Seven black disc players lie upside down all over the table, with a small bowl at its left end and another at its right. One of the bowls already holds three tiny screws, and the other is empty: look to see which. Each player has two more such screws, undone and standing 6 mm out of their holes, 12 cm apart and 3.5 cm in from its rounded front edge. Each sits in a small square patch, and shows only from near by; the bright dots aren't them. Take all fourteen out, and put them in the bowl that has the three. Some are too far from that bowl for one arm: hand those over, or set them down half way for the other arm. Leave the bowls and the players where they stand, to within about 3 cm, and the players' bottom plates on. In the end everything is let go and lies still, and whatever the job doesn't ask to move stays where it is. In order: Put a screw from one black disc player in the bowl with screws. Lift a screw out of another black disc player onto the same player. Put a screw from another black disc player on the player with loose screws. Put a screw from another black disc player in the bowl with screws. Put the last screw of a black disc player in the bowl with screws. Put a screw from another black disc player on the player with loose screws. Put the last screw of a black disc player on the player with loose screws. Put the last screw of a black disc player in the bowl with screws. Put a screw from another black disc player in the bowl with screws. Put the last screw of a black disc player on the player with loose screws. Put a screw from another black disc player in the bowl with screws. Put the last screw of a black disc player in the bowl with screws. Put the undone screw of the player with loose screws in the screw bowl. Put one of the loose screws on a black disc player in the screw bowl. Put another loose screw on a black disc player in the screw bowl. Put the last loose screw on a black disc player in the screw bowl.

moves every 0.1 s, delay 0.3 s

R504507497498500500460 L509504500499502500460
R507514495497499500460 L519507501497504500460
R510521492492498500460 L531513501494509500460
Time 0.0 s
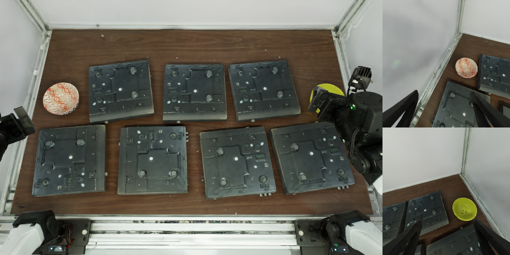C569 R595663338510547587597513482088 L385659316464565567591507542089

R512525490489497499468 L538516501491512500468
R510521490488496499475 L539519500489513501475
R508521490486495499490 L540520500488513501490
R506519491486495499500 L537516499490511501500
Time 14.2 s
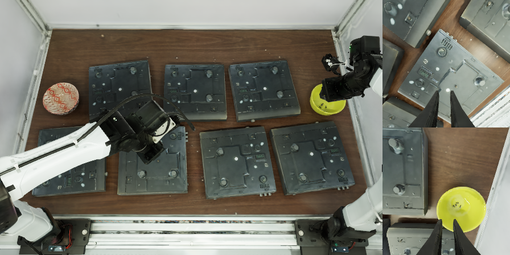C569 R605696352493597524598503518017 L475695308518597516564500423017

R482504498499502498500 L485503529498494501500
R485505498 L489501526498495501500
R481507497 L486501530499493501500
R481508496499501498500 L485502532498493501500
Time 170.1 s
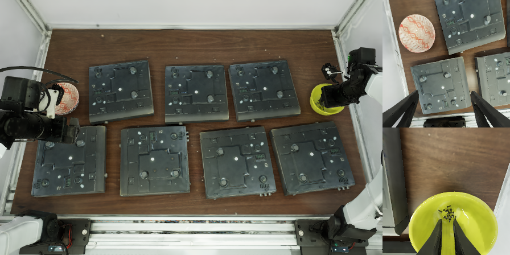C569 R613710353494597523599502516017 L414679316504595531599500486088

R495461499500498500500
R484464493500495500500
R475469486499492501500
R462479480498489501500
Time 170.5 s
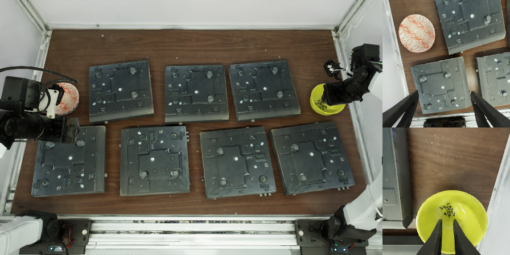C569 R613703354494597525599502516017 L414679316504595531599500486088

R454487478497488501500
R455496476497489501500
R456503474496490501500
R457505475496491501500
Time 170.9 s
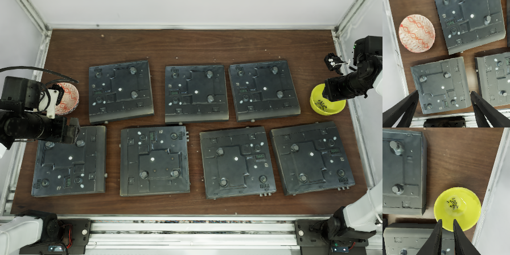C569 R606695352493596528598501522017 L414679316504595531599500486088

R458504478497492501500
R457502480498492501500
R458503480499492500500
R460503481499492500500
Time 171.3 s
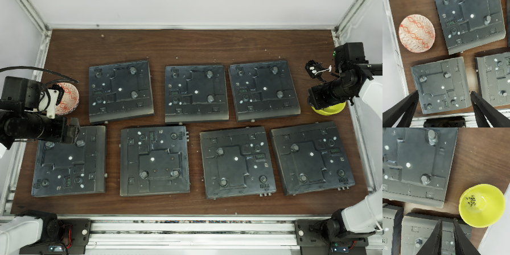C569 R593694344489596525594502533017 L414679316504595531599500486088

R459502482500492500500
R459502483500493500500
R460503484500493500500
R460503483500493500500
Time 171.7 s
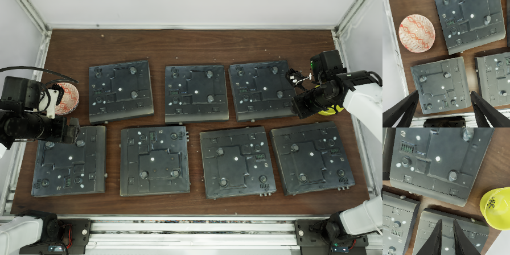C569 R579694337486597522590503543017 L414679316504595531599500486088

R460503483500493500500
R461503483500494500500
R460502483501493500500
R459503483501493500500
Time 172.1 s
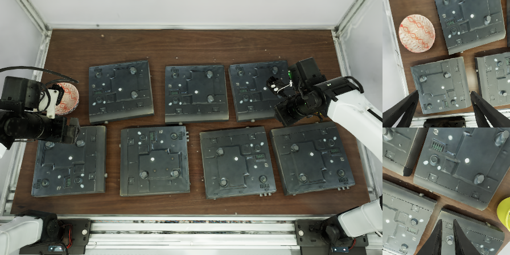C569 R566694332484596521586503552017 L414679316504595531599500486088

R461503483500493500500
R460503483500494500500
R459503484500494500500
R459503486500494500500
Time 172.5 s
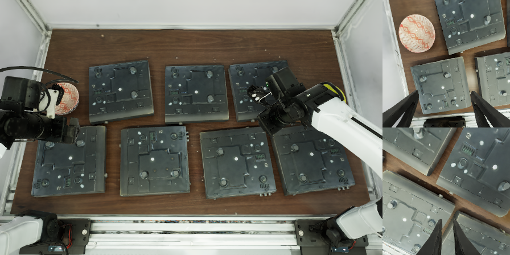C569 R553694325482596520580503560017 L414679316504595531599500486088

R456504488500493500500
R455506489500493499500
R456508488500493499500
R456508487500493499500
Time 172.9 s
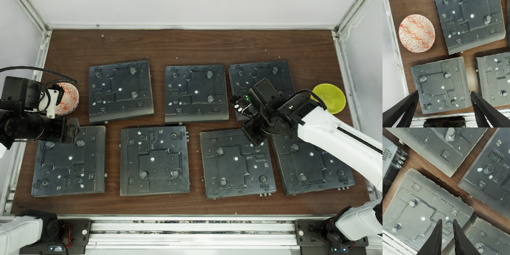C569 R542694318479596519575503567017 L414679316504595531599500486088

R456507486500493499500
R456506488500493499500
R455507486500493499500
R456508485500493498500
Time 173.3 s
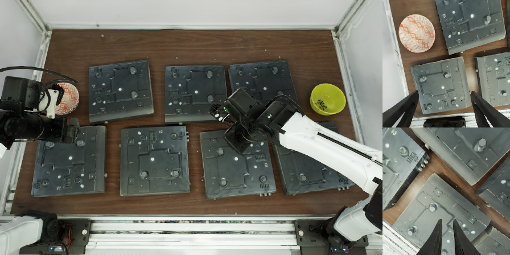C569 R529694313477596517568503573017 L414679316504595531599500486088

R458509484500493498500
R458510483499493497500
R459511482499492497500
R460511483499493496500
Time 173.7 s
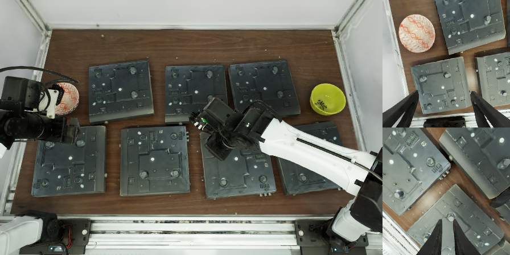C569 R515694308473595516561503579017 L414679316504595531599500486088

R461512482499492496500
R461512481499492496500
R463513481499492496500
R462514480499492495500
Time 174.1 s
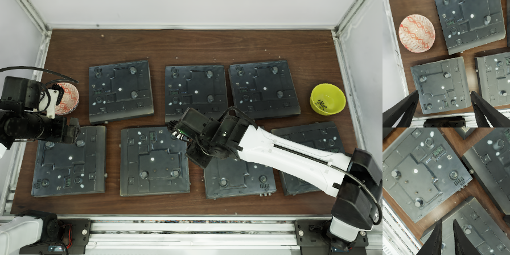C569 R502694303471595515554504584017 L414679316504595531599500486088

R463515480499492495500
R465516481499492495500
R477517484499494494500
R483518487499494494500
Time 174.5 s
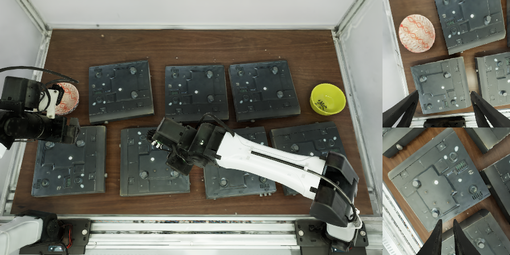C569 R487693297468594512545504589017 L414679316504595531599500486088

R487519489499494494500
R486518490500493495500
R487519490500493495500
R489519489500493495500
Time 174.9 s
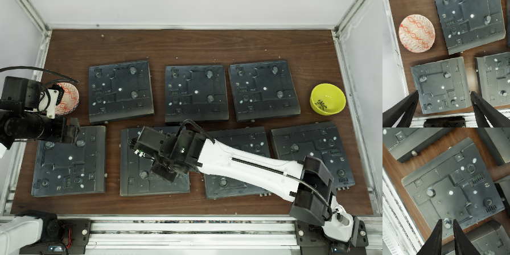C569 R479694293468594511541504591017 L414679316504595531599500486088

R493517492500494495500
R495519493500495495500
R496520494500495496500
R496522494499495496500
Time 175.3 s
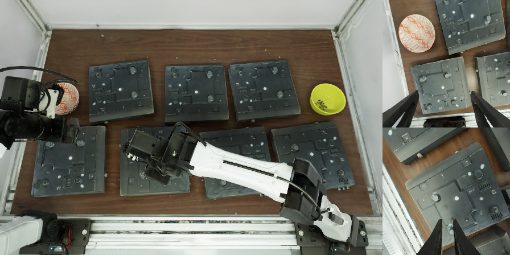C569 R475696291468594510537503593017 L414679316504595531599500486088

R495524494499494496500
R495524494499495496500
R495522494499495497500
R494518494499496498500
